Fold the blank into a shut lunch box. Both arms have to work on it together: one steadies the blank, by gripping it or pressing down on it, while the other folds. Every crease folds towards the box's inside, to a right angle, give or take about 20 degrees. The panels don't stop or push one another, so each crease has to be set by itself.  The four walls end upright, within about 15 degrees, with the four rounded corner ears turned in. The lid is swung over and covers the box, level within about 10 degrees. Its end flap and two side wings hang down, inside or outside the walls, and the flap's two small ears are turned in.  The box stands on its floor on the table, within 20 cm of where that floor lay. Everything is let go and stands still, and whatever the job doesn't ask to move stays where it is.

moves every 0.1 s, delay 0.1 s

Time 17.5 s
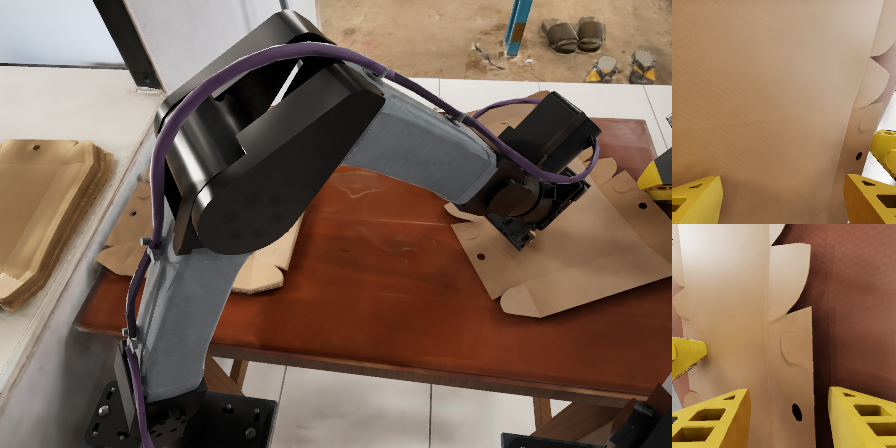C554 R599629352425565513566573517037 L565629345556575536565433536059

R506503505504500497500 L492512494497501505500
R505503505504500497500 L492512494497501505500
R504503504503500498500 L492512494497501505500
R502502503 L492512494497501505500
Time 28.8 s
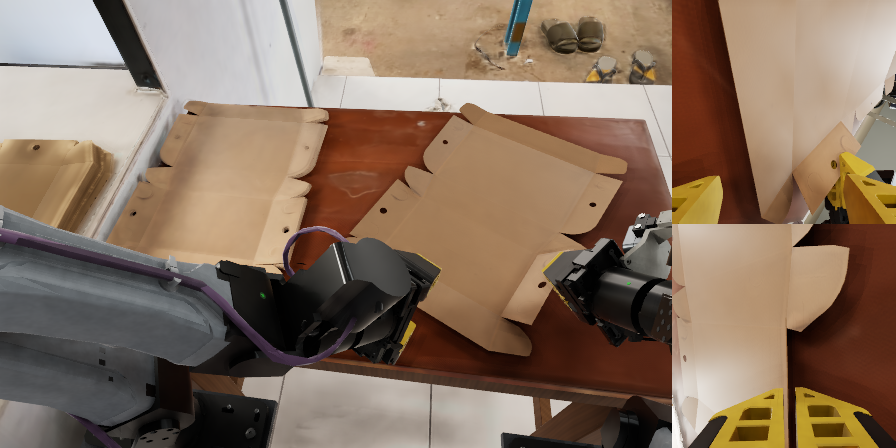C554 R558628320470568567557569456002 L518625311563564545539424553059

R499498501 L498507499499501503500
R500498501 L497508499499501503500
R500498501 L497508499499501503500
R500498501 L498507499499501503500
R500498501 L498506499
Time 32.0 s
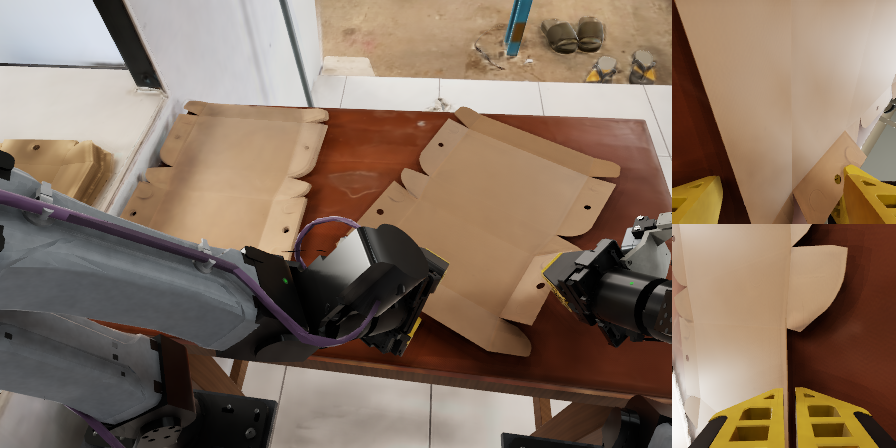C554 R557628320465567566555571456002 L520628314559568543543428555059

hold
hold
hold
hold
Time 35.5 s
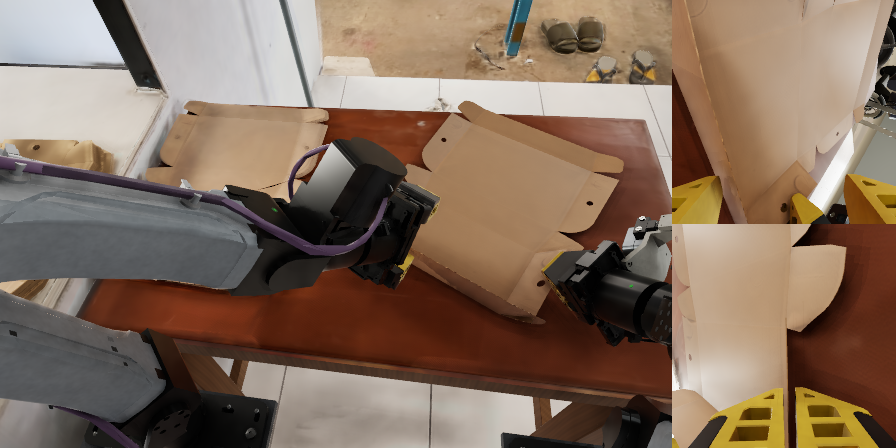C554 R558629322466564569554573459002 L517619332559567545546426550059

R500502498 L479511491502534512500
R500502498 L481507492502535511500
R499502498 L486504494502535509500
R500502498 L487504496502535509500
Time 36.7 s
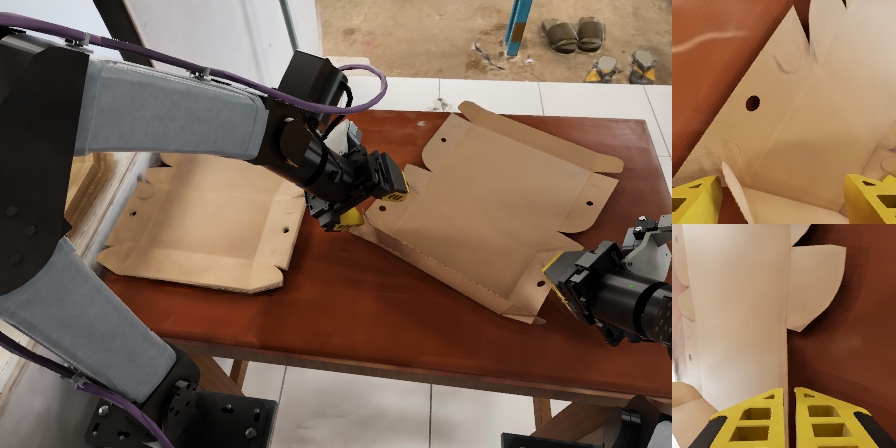C554 R558629321466564569555573459002 L510623345559580512580440506059

R499501499 L521501482497511499500
L518501481496510499500
L512502483496508499500
L509501484496507499500
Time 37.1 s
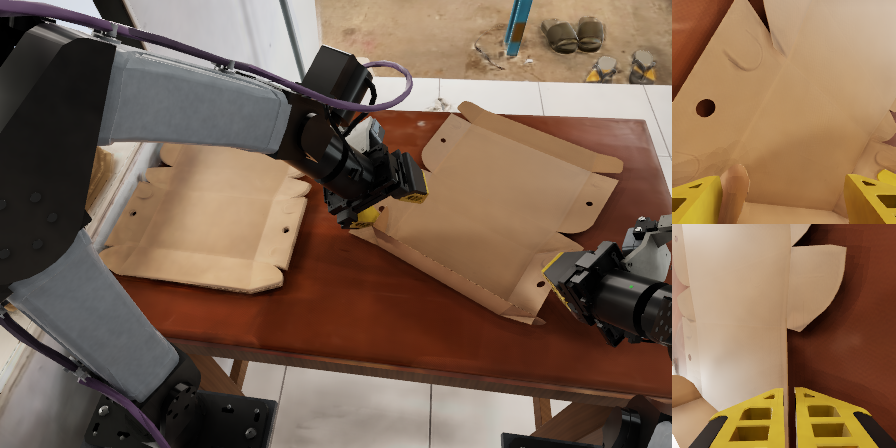C554 R558629321466564568555573459002 L515623344560580509580440501059

L506502485496506499500
L505502485496505499500
L498496496496505499500
L491490506496505499500
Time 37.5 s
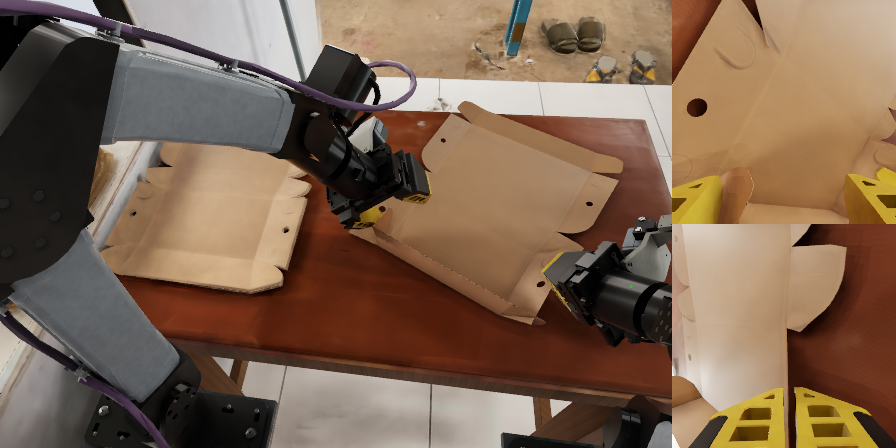C554 R558629321466564568555573459002 L515623343560580508580440500059

L490488520497512497500
L490490528498518496500
L494496527498524496500
L498500519498528496500
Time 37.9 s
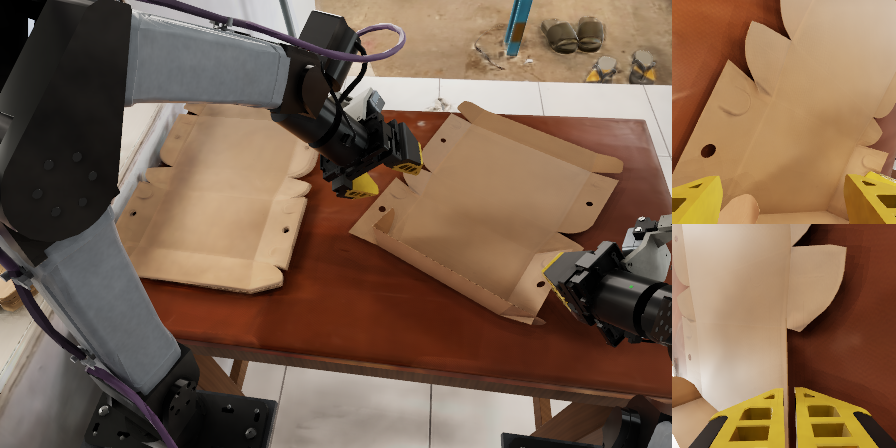C554 R558629321466564568555573459002 L513618357562578504578438491059

L501502513498530495500
L502504511497530495500
L503507510496530494500
L504509507496529495500
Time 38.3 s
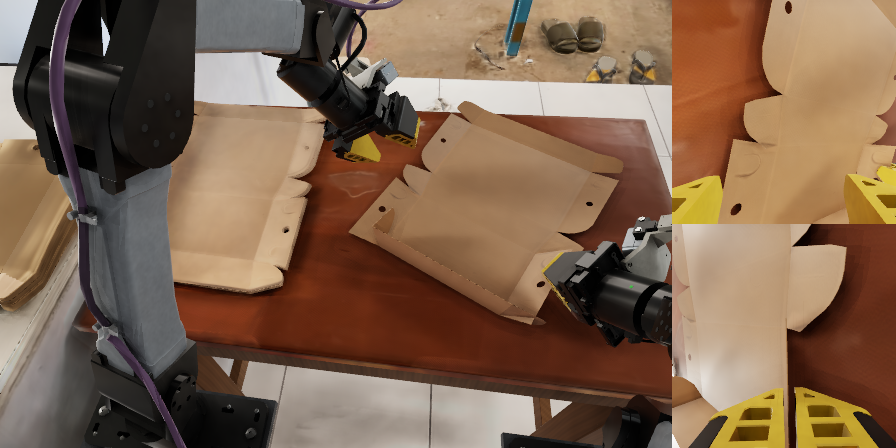C554 R558629321466564568555573459002 L515619369564576490571437468059

L501507496494522496500
L503509487493515497500
L505510482491509498500
L508512486492506498500
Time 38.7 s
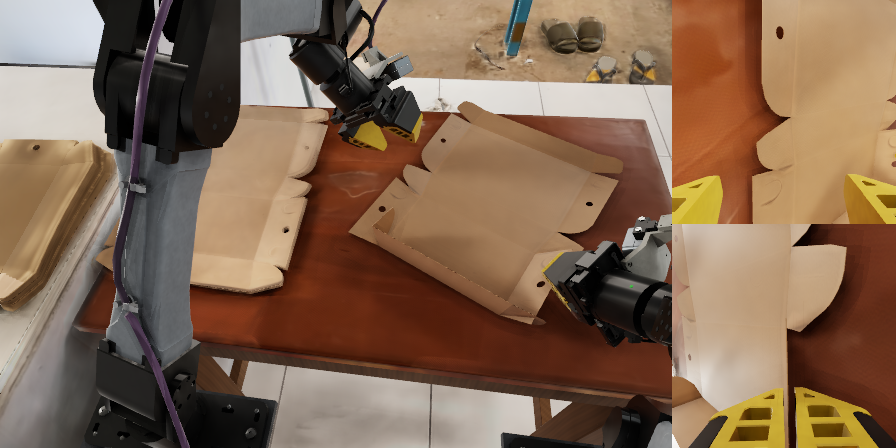C554 R558629321466565568555573459002 L516622373563575480563436456059

L509512488492505498500
L509511487492504498500
L510508485492504499500
L511507483492504499500
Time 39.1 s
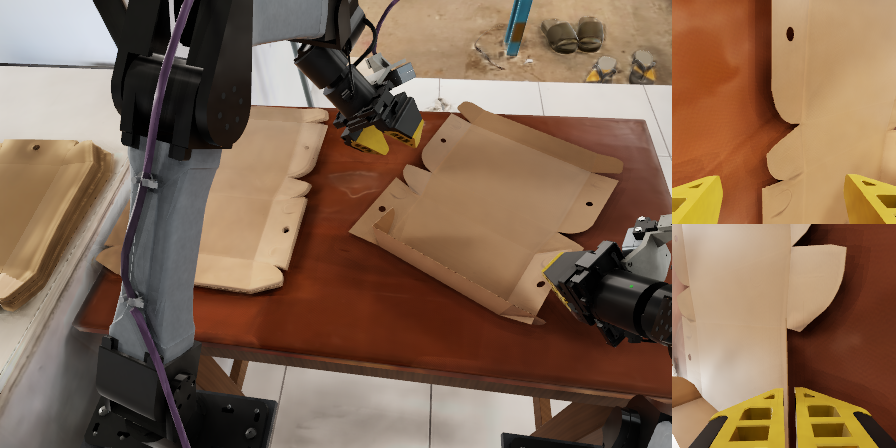C554 R558629321466565568554573458002 L517625374562575478562436456059

L511507482492504499500
L510508482492504499500
L508508482492503499500
L506506484492503499500
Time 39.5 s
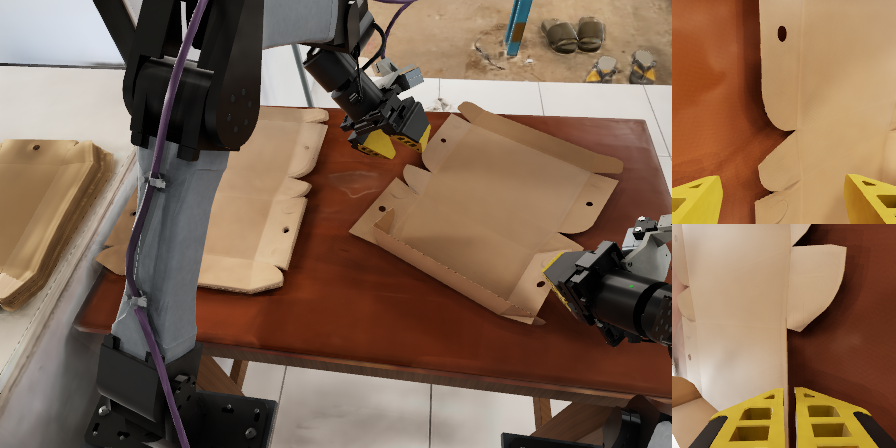C554 R558629321466565568554573458002 L520627372561575476562436455059

L505504485493502499500
L504503486493502499500
L503503485493502499500
L503503485493502499500
L503503485493502498500
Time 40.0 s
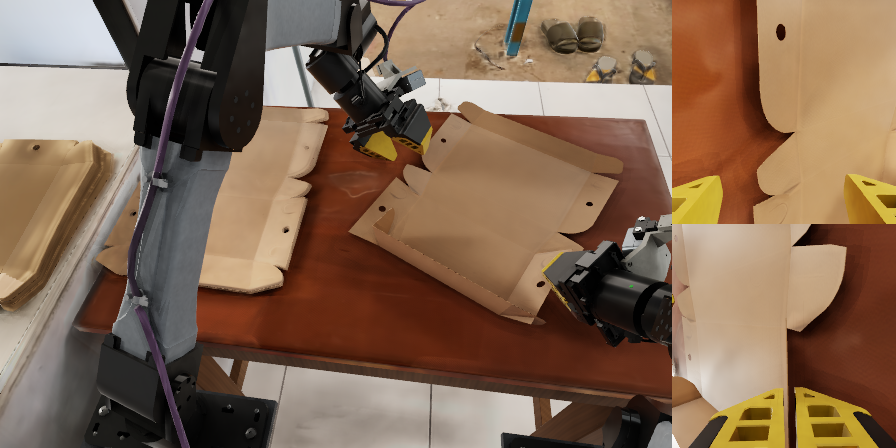C554 R558629321466565568554573458002 L520627372561575475561435455059

L503503487493502499500
L502503489494501499500
L500502493496501500500
L500500497
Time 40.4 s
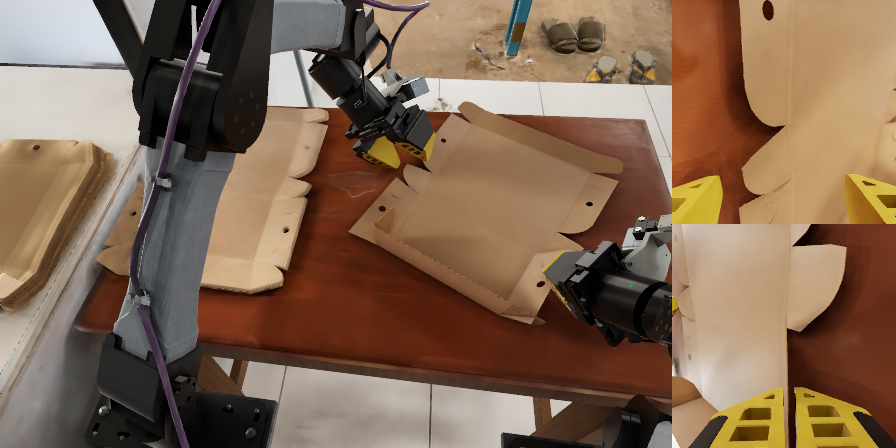C554 R558629321466565568554573458002 L521628369562573470560432458059

hold
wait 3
L503502500501501500500
L507504499501503500500
L510504497501503500500
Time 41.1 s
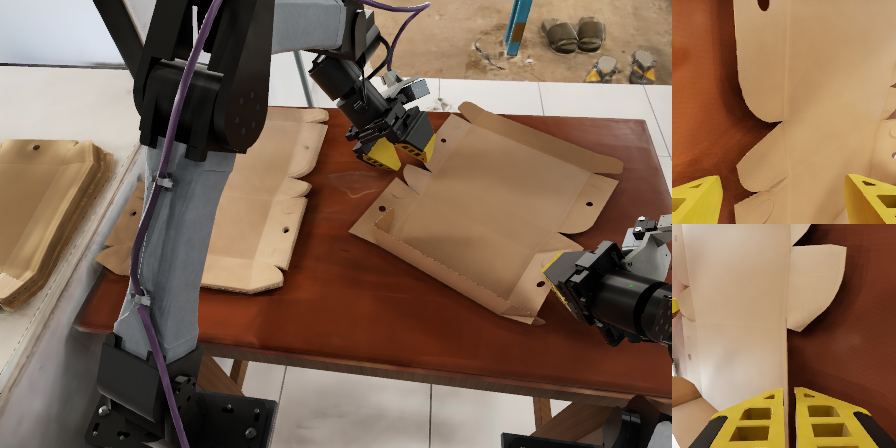C554 R558629321466565568554573458002 L521628368561573469559432458059

L512502496501504500500
L510499495501503500500
L509497497502503499500
L508495497
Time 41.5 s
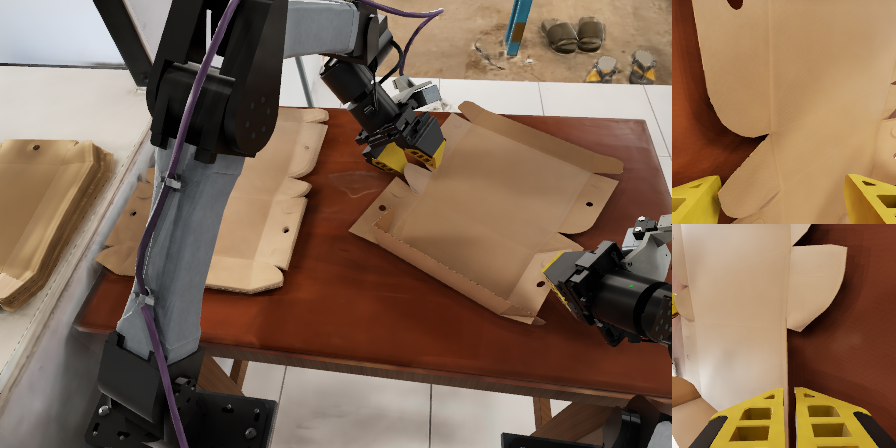C554 R558629321466565568554573458002 L525629366560573467558432455059

L508493498502502499500
L508486497504502498500
L509479497505502498500
L511476495506503497500
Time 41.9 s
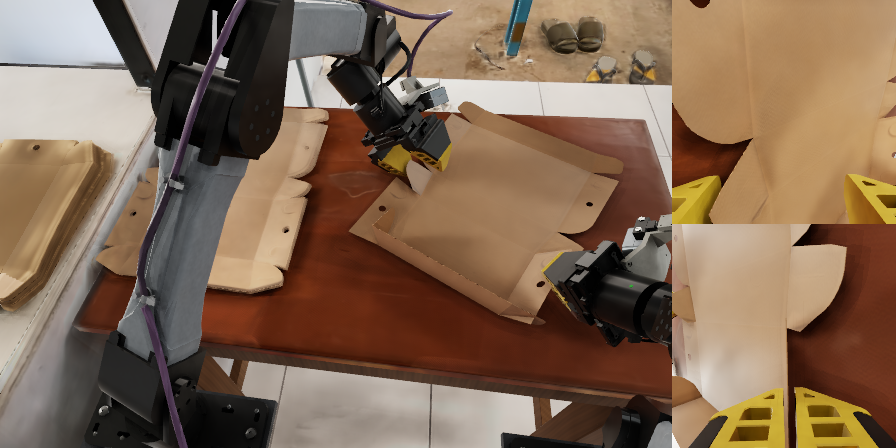C554 R558629321466565568554573458002 L527629364559573465556432454059

L513472495507504497500
L513471496507503496500
L512470497507503496500
L509470500508502496500
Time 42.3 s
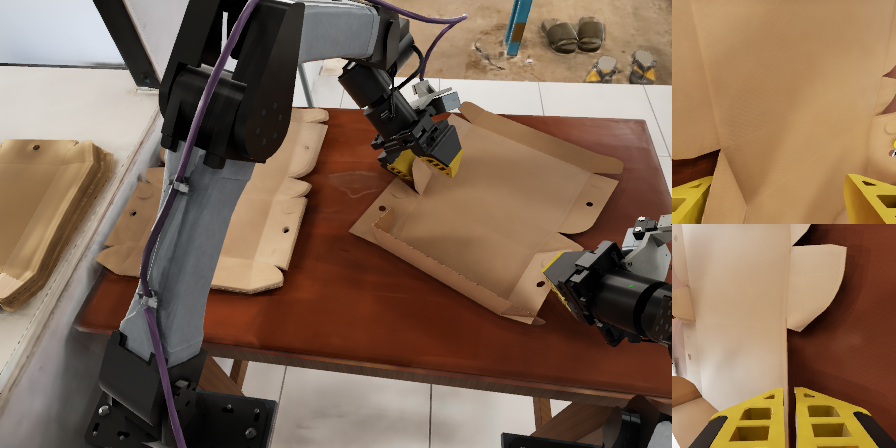C554 R558629321466565568554573458002 L530629361558573463555432451059

L509470501508502496500
L508470502507501496500
L508470502507501496500
L508470502507501496500
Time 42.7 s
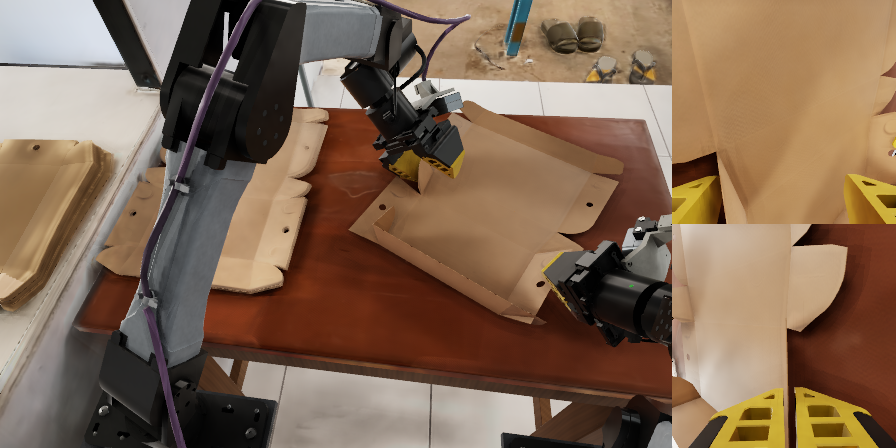C554 R558629321466565568554573458002 L530628361558573464555432451059

L508471502507501496500
L499471514508498495500
L490473527508494495500
L483480535507492496500
L483489542506487496500
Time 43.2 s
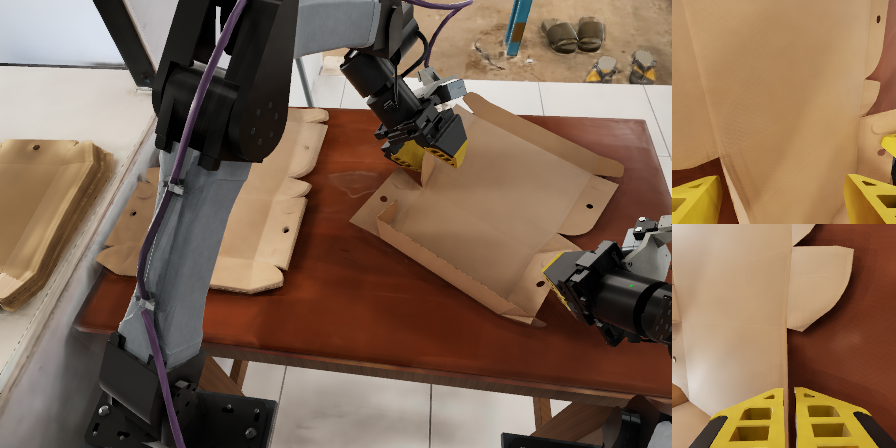C554 R558629321466565568554573458002 L530622366561573469553433448059

L482496548506482495500
L487500551506480494500
L492502551507480494500
L493502540505483495500
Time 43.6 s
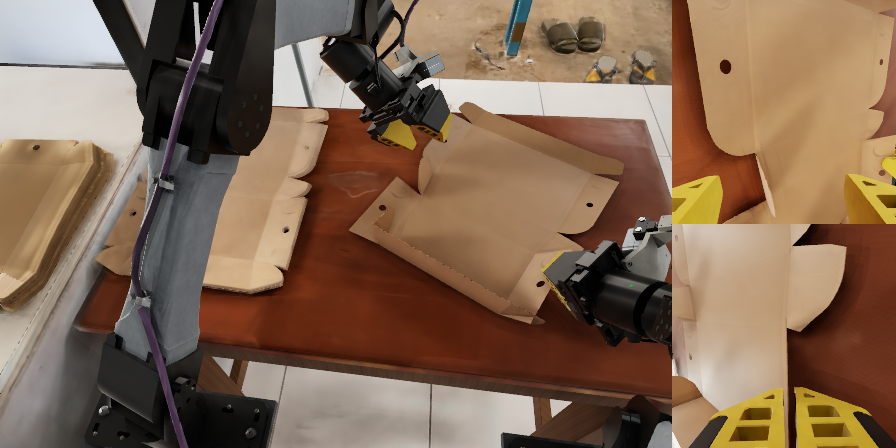C554 R558629321465565568554573458002 L527621376567572480558433454059

L500508530504488496500
L505512522502492497500
L508514519502494497500
L507516517502495498500
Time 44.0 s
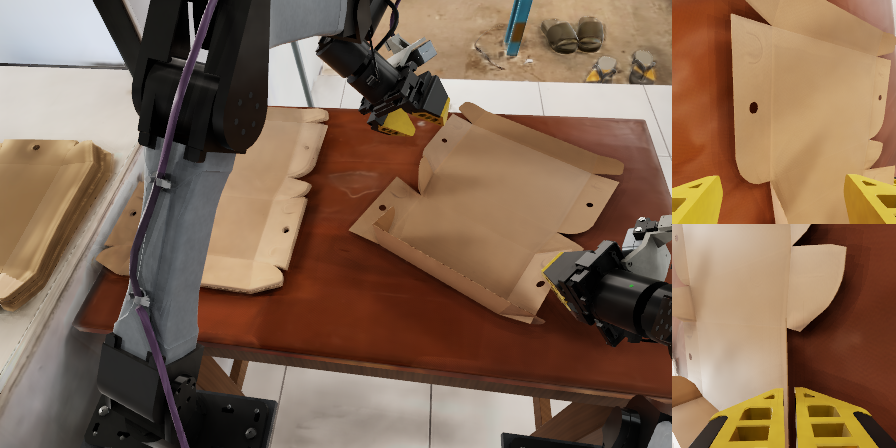C554 R558629321465565568554573458002 L528621381570570487560432457059

L507518514501497498500
L507521510
L507523508500499500500
L506523507
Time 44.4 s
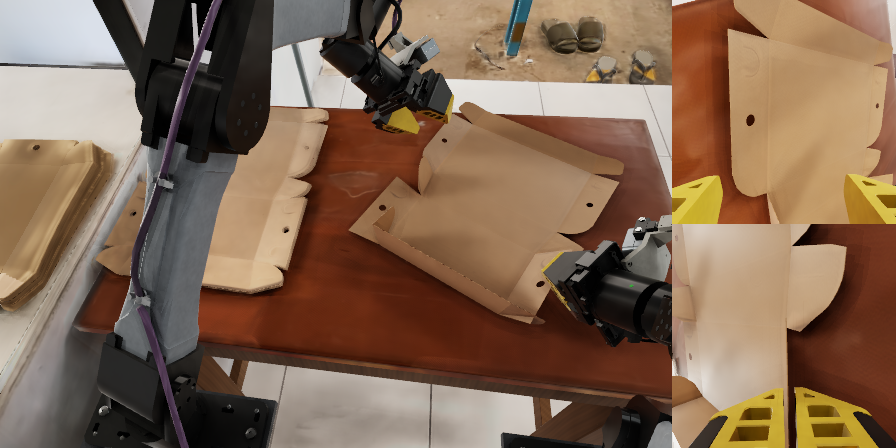C554 R558629321465565568554573458002 L530622381571570487559432457059

L506524507499499500500
L505523508
L503522510
L501519510
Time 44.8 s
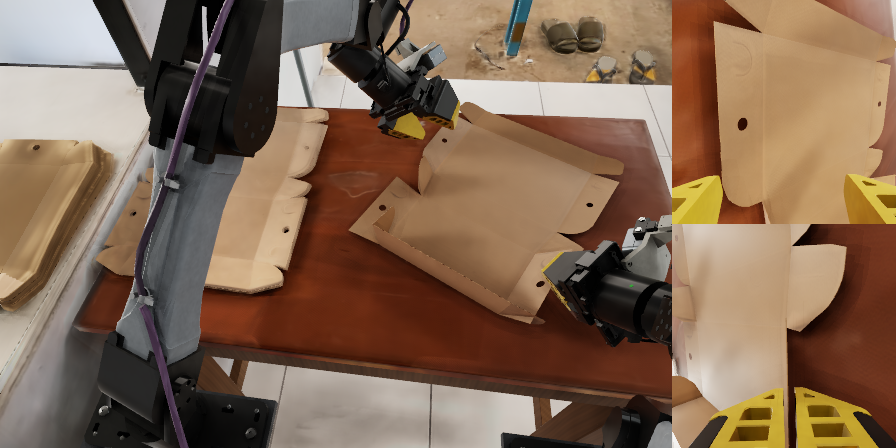C554 R558629321465565568554573458002 L532624380570570485559432457059

L500517511
L500516512
L500516511
L500516511
L499515510
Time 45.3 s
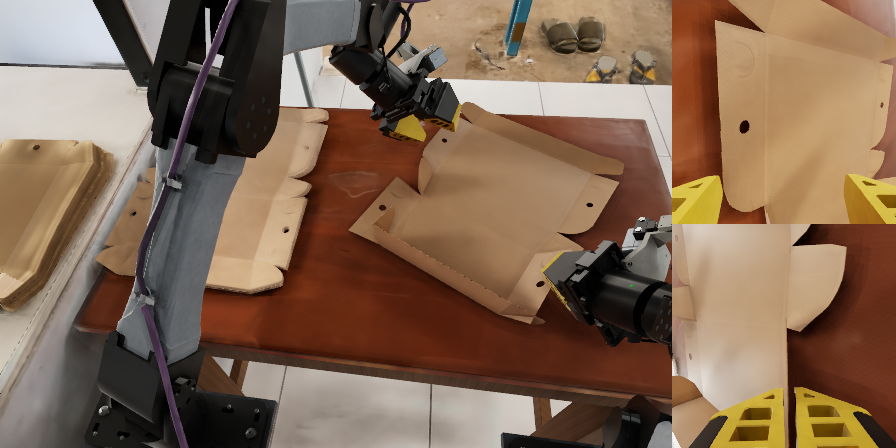C554 R558629321465565568554573458002 L532626381570570486559432457059

L498510508
L499504506
L499500503
L499499502
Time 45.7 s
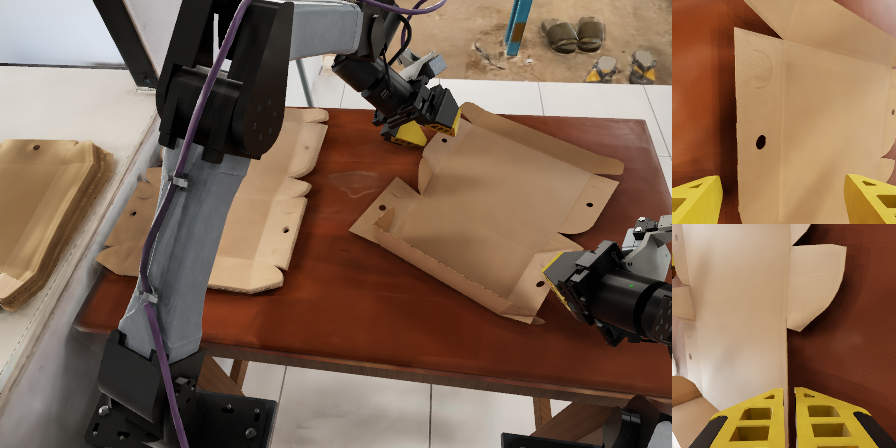C554 R558629321465565568554573458002 L533628382571569486559432457059

hold
L498500500
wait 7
L501499500501499499500
L504499500503498498500
L507499497503499498500
L509497493502501499500
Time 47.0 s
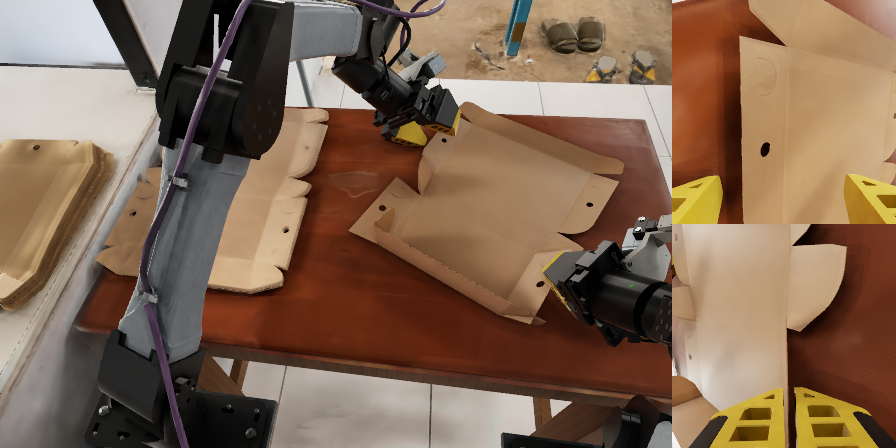C554 R558629321465565568554573458002 L533629382572568488559431458059

L510497491502502500500
L510496490502503500500
L511494488502503500500
L512492486502503500500
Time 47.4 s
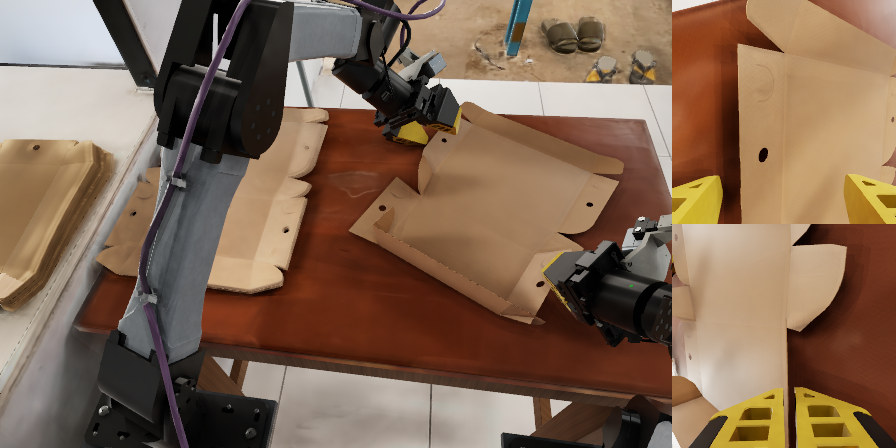C554 R558629321465565568554573458002 L534628382572568489558431457059

L512488486503503500500
L511485485503503500500
L508486489507502505500
L504488493510501511500
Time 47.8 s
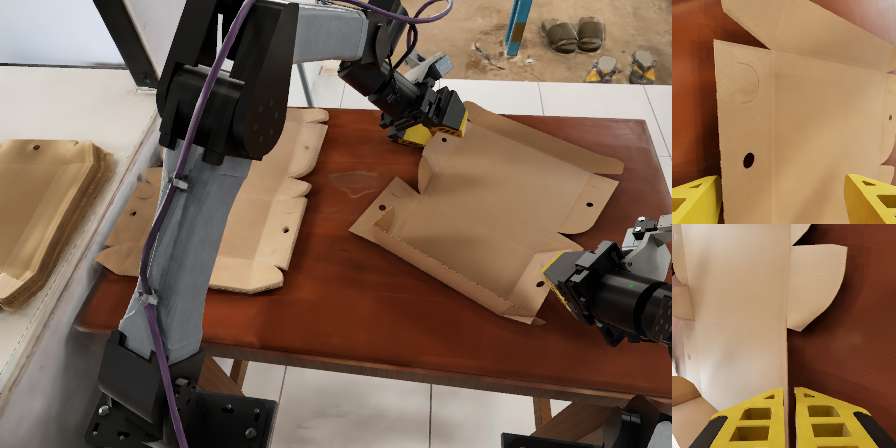C554 R558629321465565568554573458002 L536629381572568488558432455059

L505487494514499516500
L505486493516499519500
L505485492517498520500
L504484491517497521500
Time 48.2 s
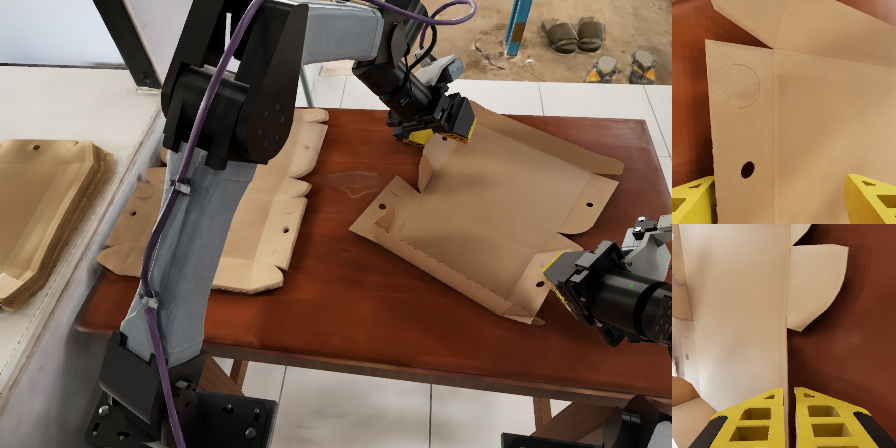C554 R558629321465565568554573458002 L538630380561579498567447448059

L501486492516497521500
L498488493516496522500
L498488496516495522500
L498485501517495522500
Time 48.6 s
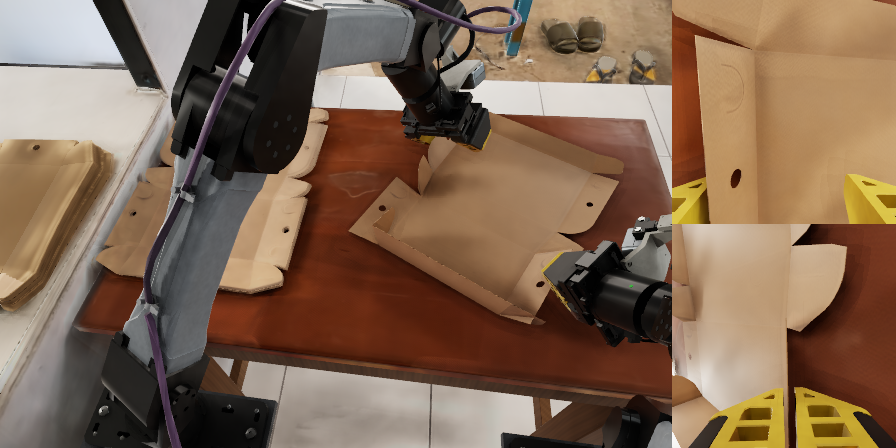C554 R558629321465565568554573458002 L540631378544589509575468443059

L489487500517495520500
L482490499517495518500
L475496496514495516500
L480491498513496511500
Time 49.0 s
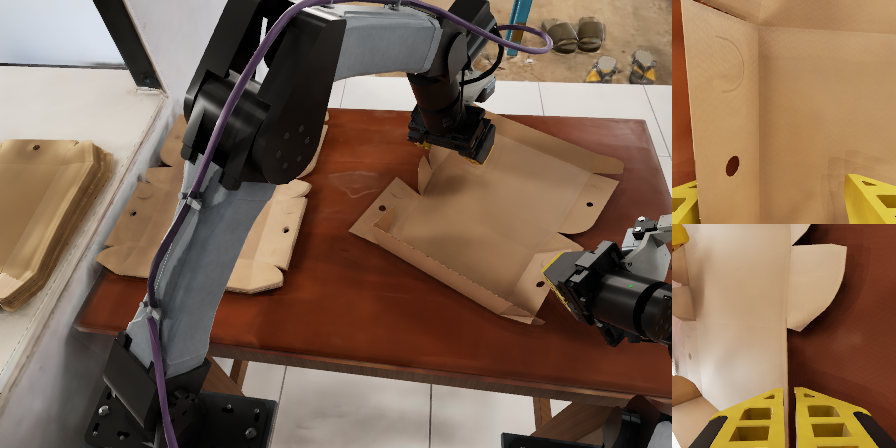C554 R558629321465565568554573458002 L537634376528594519580488442059

L485488498511497507500
L489488496509498504500
L490488493507499503500
L492488493506499502500
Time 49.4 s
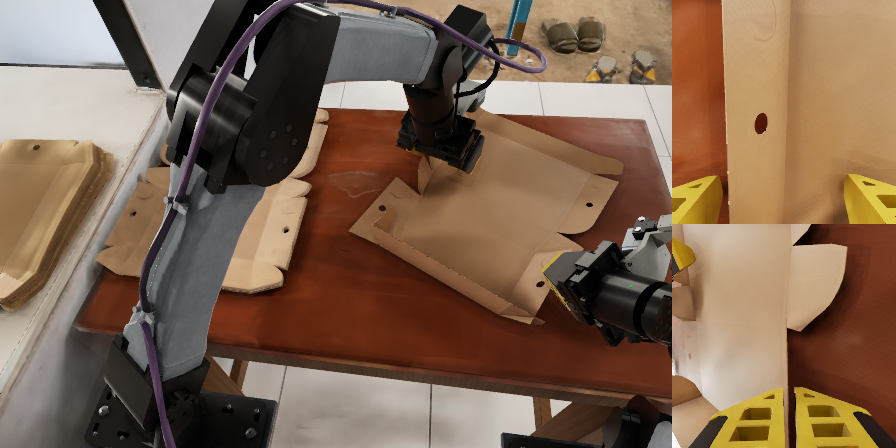C554 R558629321465565568554573458002 L532634374523594524582494443059

L493488492505499502500
L493489492505499502500
L493489491505499502500
L493489491505499502500
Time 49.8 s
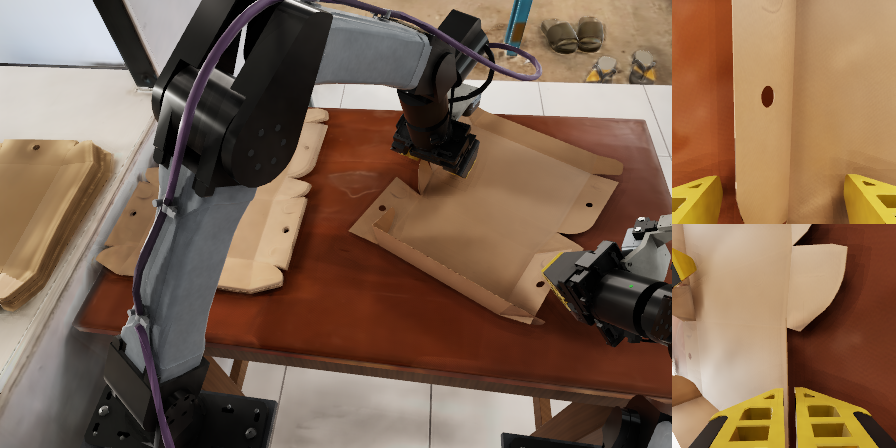C554 R558629321465565568554573458002 L531634373523594524582495443059

L495489493504499502500
L497489495504499502500
L498489496504499502500
L498489496504499502500
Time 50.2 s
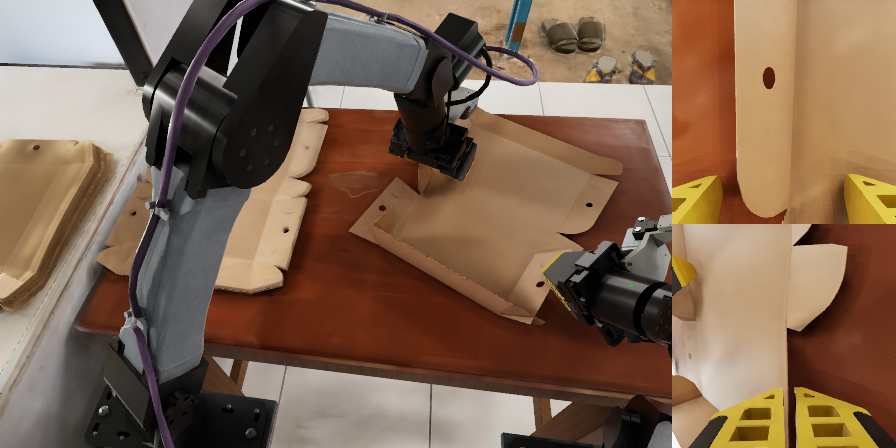C554 R558629321465565568554573458002 L530634372523594525582495443059

L498489496504499502500
L498489496504499502500
L499489498504500501500
L500489500503500500500
L500491502
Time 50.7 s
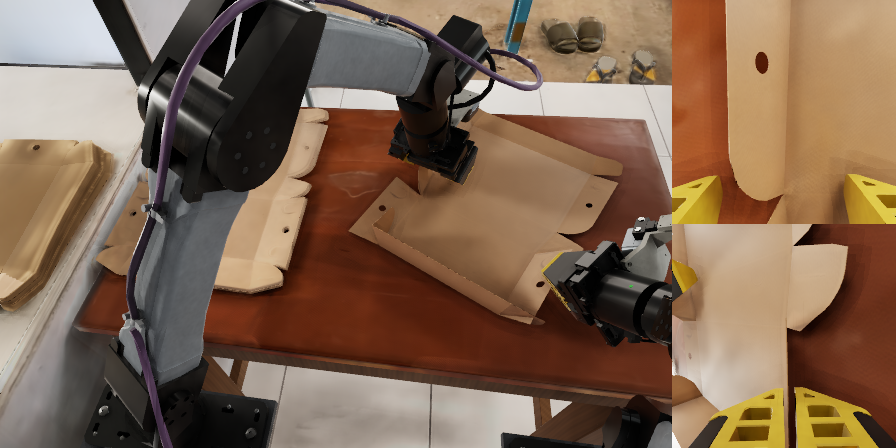C554 R558629321465565568554573458002 L530633371522594527582497443059

L499495502
hold
hold
hold
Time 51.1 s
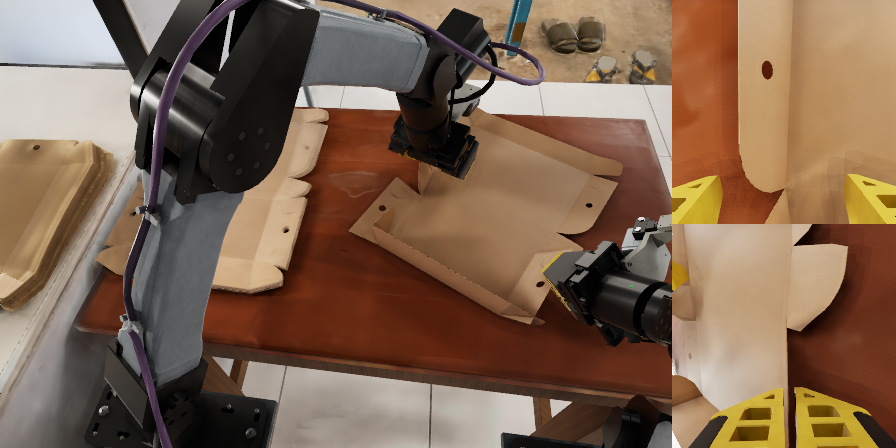C554 R558629321465565568554573458002 L530631371522593528582498443059

L500502501500500500460
L501503501500500500460
L501503501500500500460
L502503500499500500479
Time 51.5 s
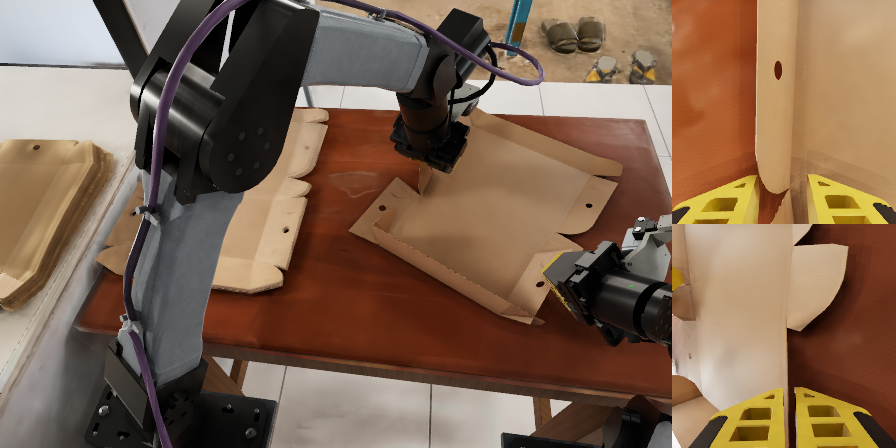C554 R558629321465565568554573458002 L529631372520593530583500444006

L503503499499501499494
L501504500
L501504500
L501504500
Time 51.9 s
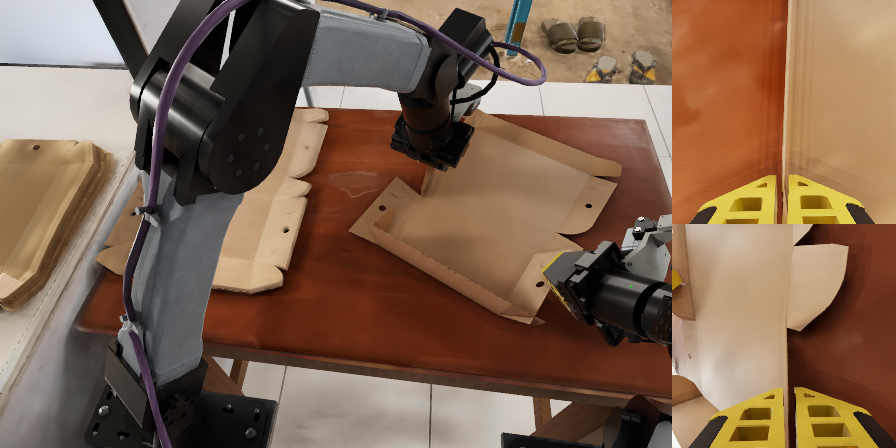C554 R558629321465565568554573458002 L530631371521593529582499443002

L502504500
L501504500
L501504500
L501504500
L501504500
L501504500
L501503500
L501503500499500500540
L501503500499500500540
L501503500499500500540
L501503500499500500520
L501502500499500500511
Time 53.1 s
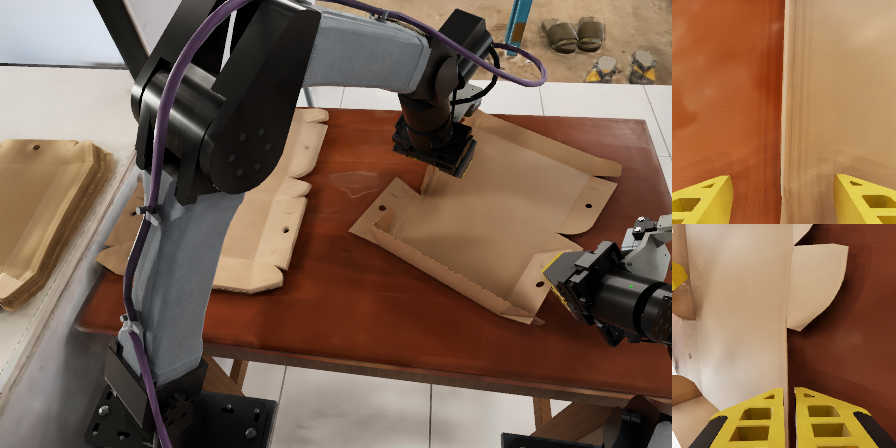C554 R558629321465565568554573458002 L530632371521593528582499443057

hold
hold
L501498501
L501498501
